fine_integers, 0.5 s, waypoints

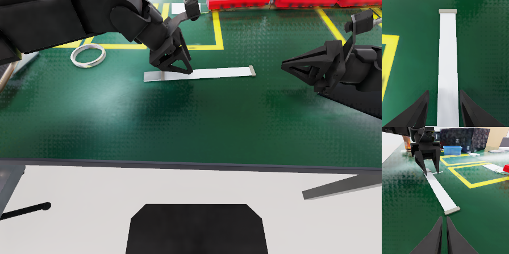R 535 -194 55, 33 92 -21, 94 -33 1, 6. L 565 36 32, 7 -64 -76, -100 -10 0, 42. Base. Camera 220 27 321, 50 0 -87, 0 -100 0
53466,-19365,5513,-16359,-11630,-13232,562,56534,3600,3240,19129,-17372,7028,4194,0,0,0

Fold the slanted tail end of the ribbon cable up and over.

53422,-19224,5507,-16398,-11681,-13212,0,56451,3458,2887,19145,-17368,7101,4256,-1,0,-6
